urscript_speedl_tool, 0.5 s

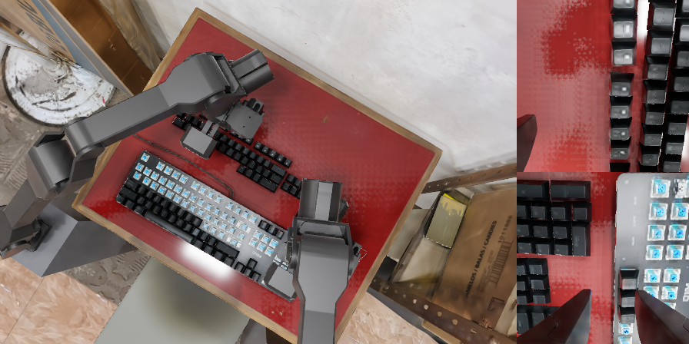R 76 766 -44, 0 100 5, -51 4 -86, 23. L -75 822 195, 2 100 1, -51 2 -86, 86. Camera 890, 0 99 10, 100 0 0

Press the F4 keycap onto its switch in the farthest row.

speedl(in_tool([0.000, 0.000, 0.000, 0.00, 0.00, 0.00]), a=5) # right
rq_move(188) # right
speedl(in_tool([-0.001, 0.003, 0.015, -0.01, 0.00, 0.01]), a=5) # left
rq_move(172) # left
